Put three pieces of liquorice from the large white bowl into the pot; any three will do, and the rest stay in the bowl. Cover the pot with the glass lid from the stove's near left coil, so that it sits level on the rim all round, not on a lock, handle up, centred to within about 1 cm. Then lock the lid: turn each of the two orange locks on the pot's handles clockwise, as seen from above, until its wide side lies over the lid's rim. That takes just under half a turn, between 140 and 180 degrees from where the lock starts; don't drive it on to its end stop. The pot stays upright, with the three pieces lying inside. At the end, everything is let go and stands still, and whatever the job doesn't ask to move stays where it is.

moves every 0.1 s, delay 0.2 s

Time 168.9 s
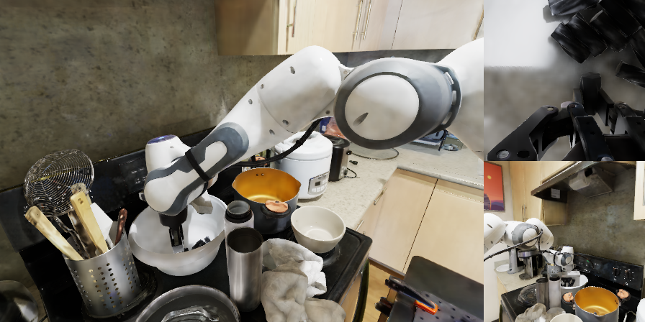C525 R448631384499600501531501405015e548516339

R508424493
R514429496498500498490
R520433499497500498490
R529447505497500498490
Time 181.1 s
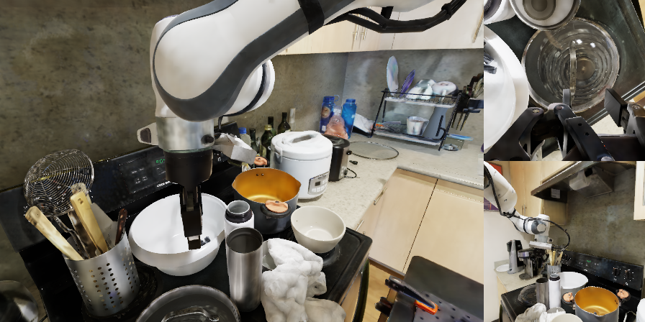C525 R473584335498599487522488403036e582477314

R482547490
R485546495
R488536499
R489531501
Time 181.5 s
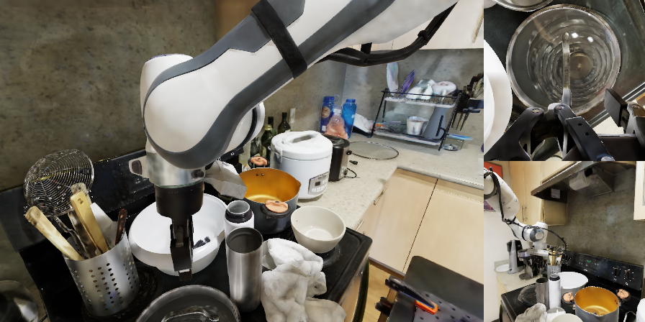C525 R470597330498599486521486403036e577480316

R490526503
R490524503
R491522503
R491520503
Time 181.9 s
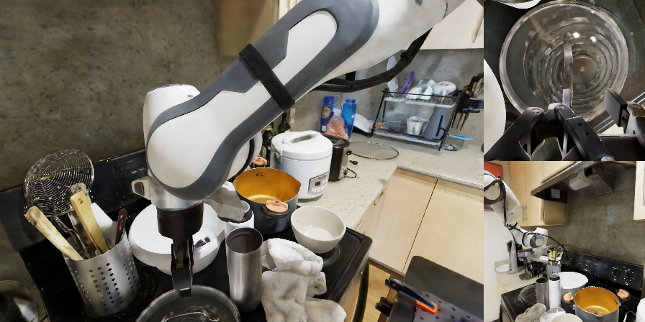C525 R469604329498599485520486403036e573482317

R491518504
R491517504
R492516504
R492516504
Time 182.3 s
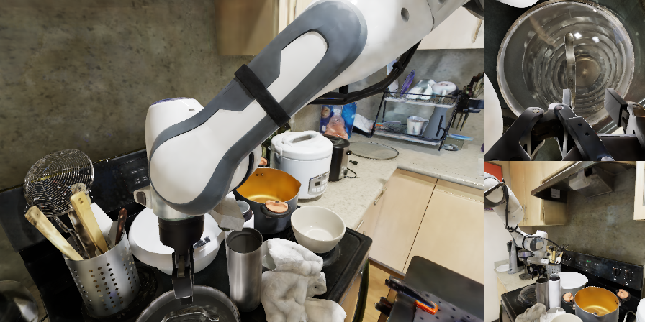C525 R469609329498599485520485403036e571483319

R492514504
R492511504
R492509504
R492507504
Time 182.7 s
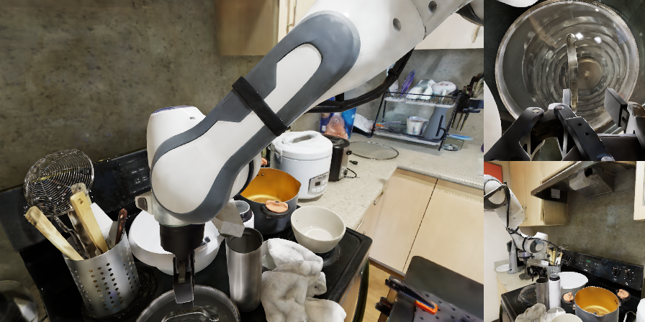C525 R469611329498599485520485403036e570484319

R492506504
R492506504
R492506505
R493505504
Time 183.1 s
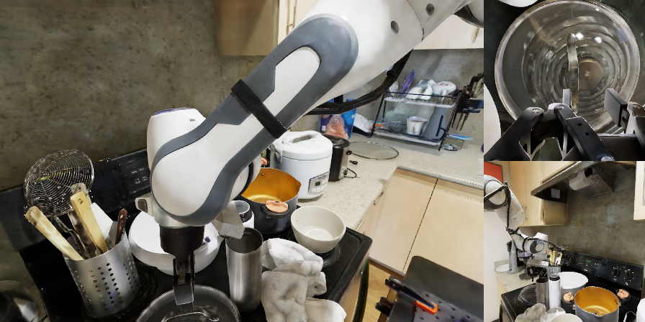C525 R469612329498599486520486403036e570485319

R495504503
R496502502
R496499502
R497498501
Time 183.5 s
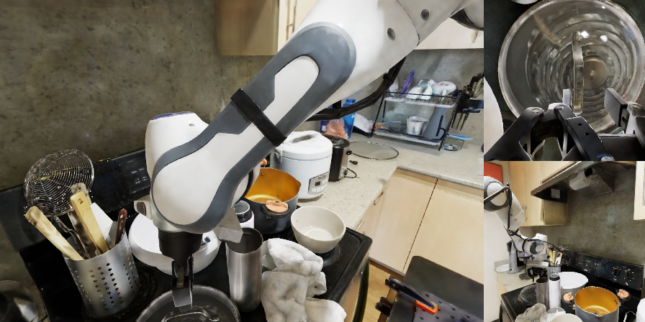C525 R468613330497599487520488403036e569485319

R498498501
hold
hold
R502500499
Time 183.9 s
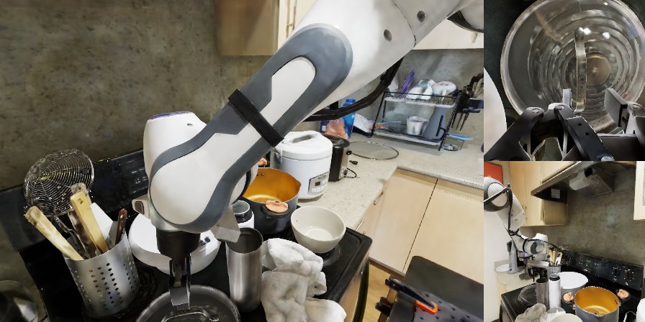C525 R467613330497599487520488403036e568485320

R502500499
R502500499
R502500499
R502500499
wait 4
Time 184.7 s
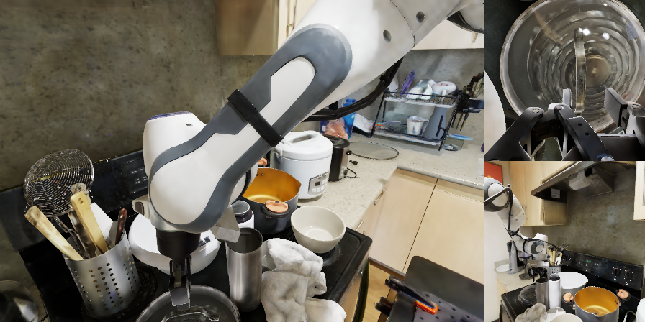C525 R467613330497599487520488403036e568486320

R500510499500499501500
R499518498
R499525497
R497527498
R497525499501499503500
R497520500501499503500
R498516500501499503500
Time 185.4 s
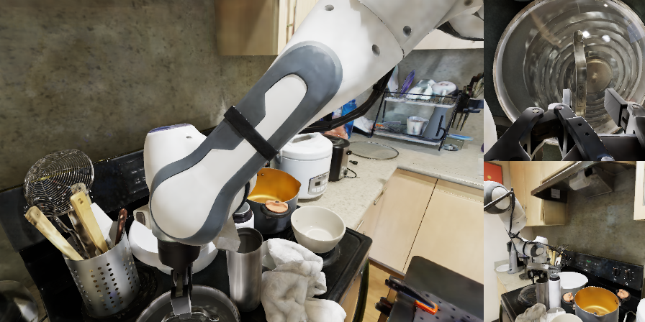C525 R467620329498599486520487403036e565488321

R499513500
R499509501
R500509501
R500510501
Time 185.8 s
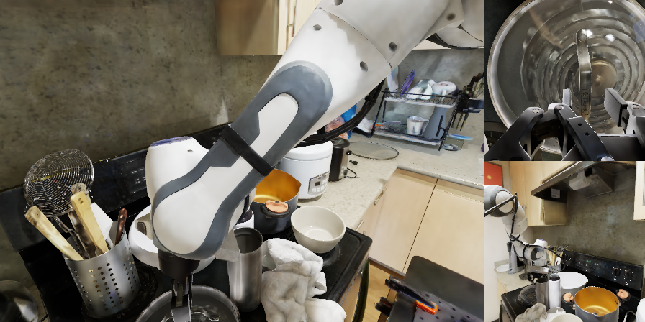C525 R467624328498599486520487403036e563490322

R501509500
R501508500
R501505501
R500503502
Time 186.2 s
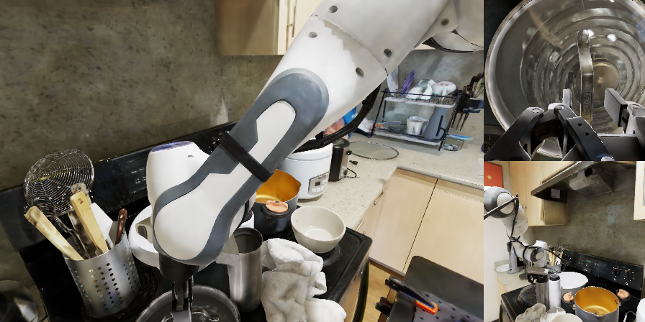C525 R467625328498599486520487403036e563490322

R500502502
R500502502
R501502501
R502501501
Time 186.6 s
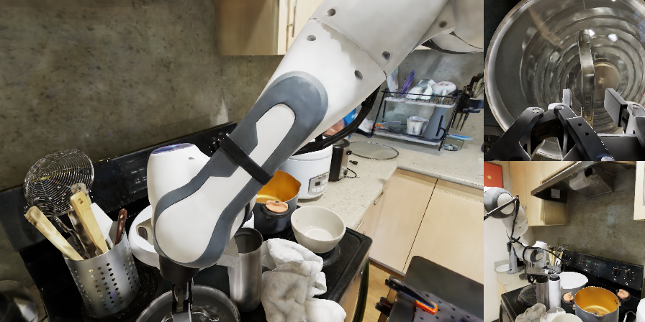C525 R466626328497599487520488403036e562490322

hold
hold
hold
R501498500
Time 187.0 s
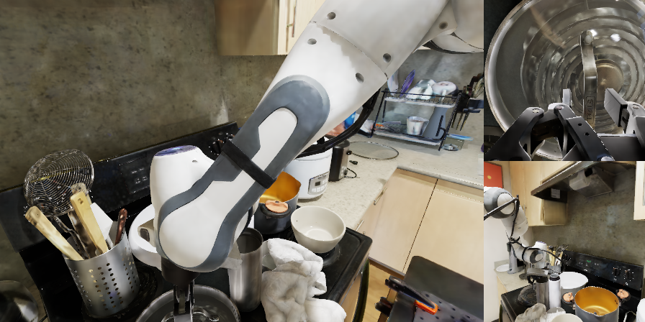C525 R467627328496599487521488403036e562490322

R501498499
R501498499
R501498499
hold
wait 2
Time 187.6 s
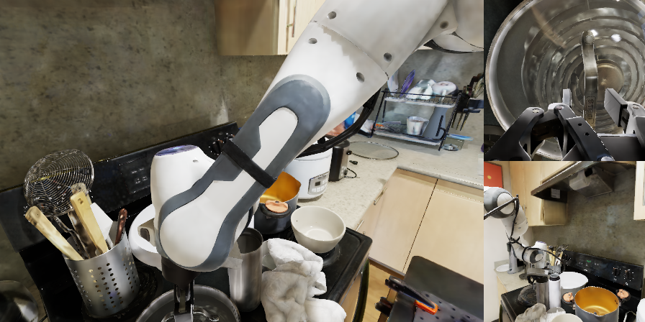C525 R467626328496599488521489403036e562490322

hold
hold
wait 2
R499500500500500500464
R499500500500500500464
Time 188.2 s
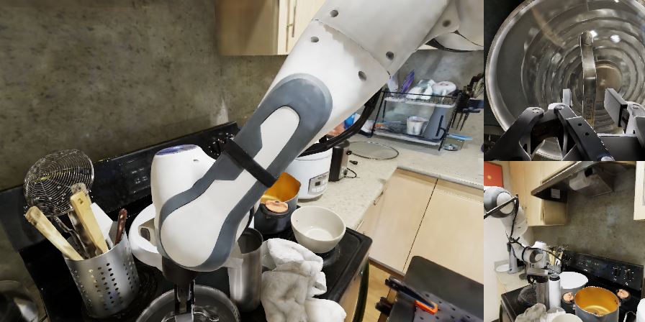C525 R467626328496599488521489403036e563490322

R499500500500500500467
R499500500500500500477
R499500500500500500486
R499500500500500500486
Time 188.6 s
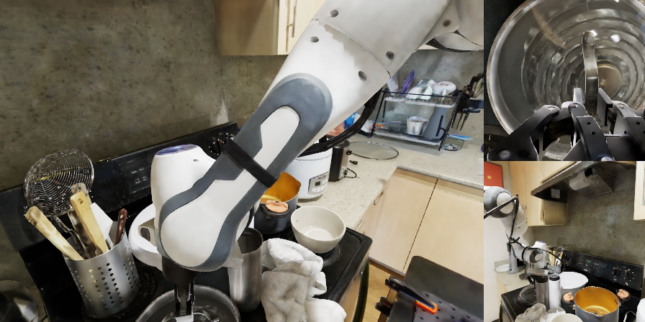C525 R467626328496599488521489403013e563490321

R499500500500500500486
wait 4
R500494498
R500487496
R503471482
R505456468
R507437468
R508423472
R508415484
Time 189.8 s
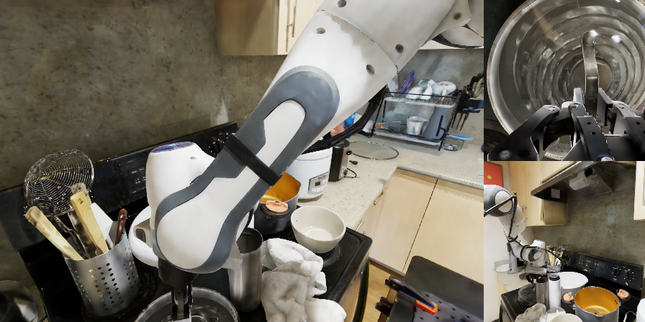C525 R467621322496599487523489403013e566487319

R508413494
R508415500500503500490
R505417502500503500490
R505420508500504500490
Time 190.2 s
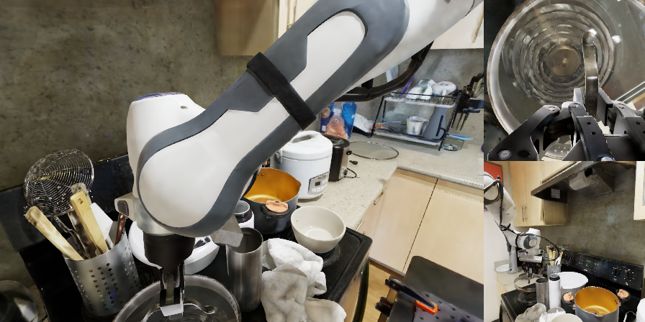C525 R468598318496599488524489403013e576480313

R506421515501504500490
R512430530501504500490
R516437541502504500490
R519454548502504500490
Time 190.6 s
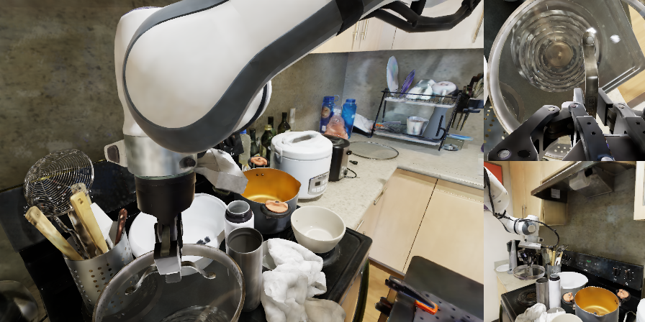C525 R471575322496599490522491403013e586475309

R520468551502503500490
R519479548
R519486548502501500490
R520489548
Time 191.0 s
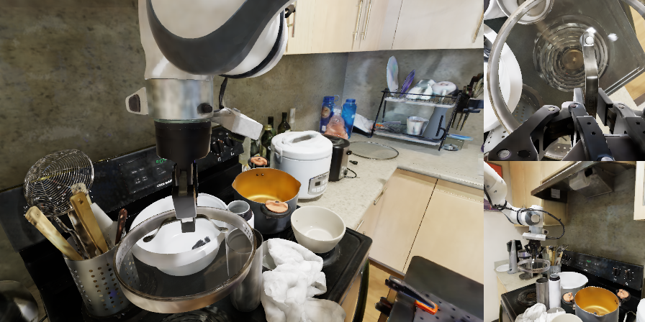C525 R476568334496600491518492402013e591474308

R520491547503500500490
R522491548504500500490
R523491548504500500490
R524491547504500500490
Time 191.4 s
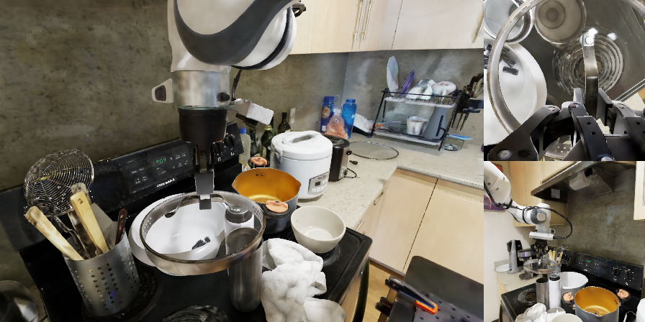C525 R481567347496600492517493402013e592473310

R524491547504500500490
R525491548504500500490
R524491546504500500490
R524491547504500500490
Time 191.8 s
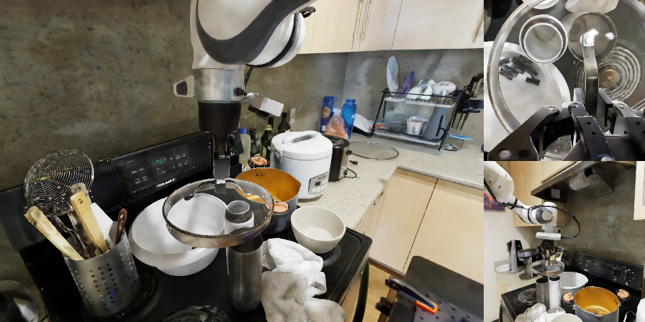C525 R487567360496600495516496401013e594473311

R523490547504500500490
R522490546504500500490
R521490548504500501490
R520490549504500501490
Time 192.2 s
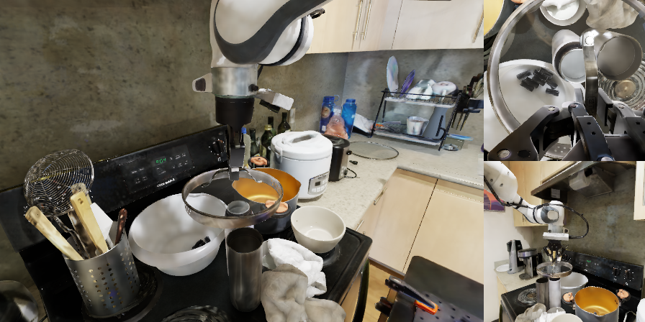C525 R494567374496600497515498401013e595473313

R518490550504500501490
R517490552505500501490
R516490553505500501490
R514492553505500501490
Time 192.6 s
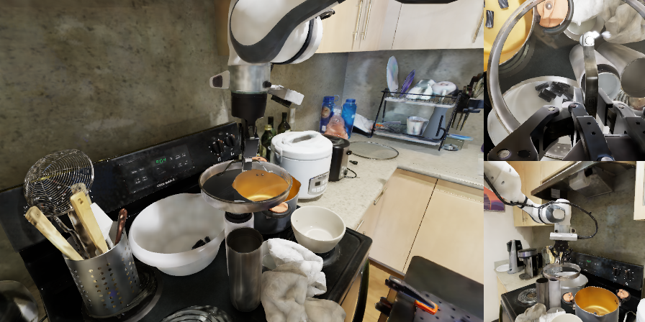C525 R502567386496600499514500401013e596474315

R513493555504500501490
R513494556504500500490
R512494556504500500490
R513494557503500500490
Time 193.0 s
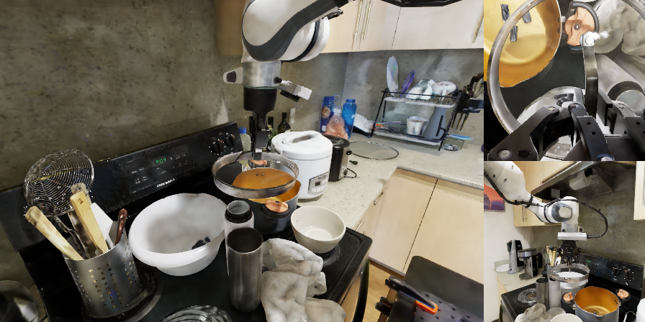C525 R508567399496600501513502401013e595474318

R513494557
R514494556
R514501554
R513508550
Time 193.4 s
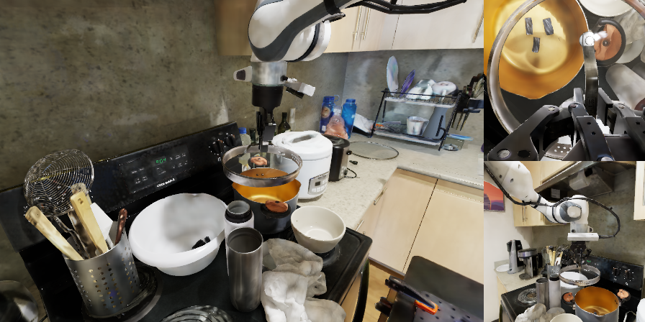C525 R512567411495600503512503401013e593476322

R511512545
R505509535
R500511527
R496511520
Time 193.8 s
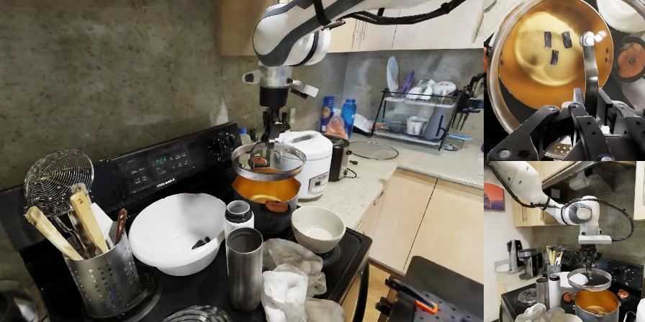C525 R518571421497600503512503401013e591478327

R495512516
R496511514
R497509513
R498507512
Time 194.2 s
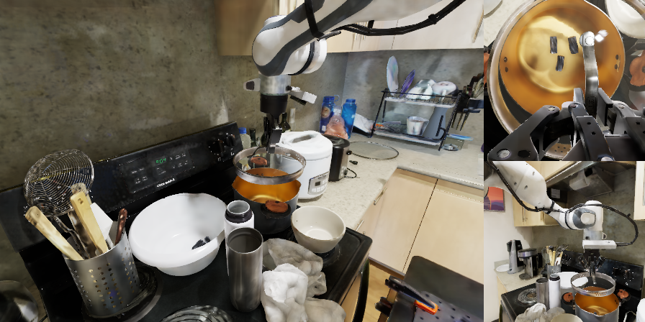C525 R518577424498600503512503401013e589479330

R498506511
R499506511501499503490
R499506510501499503490
R499505509
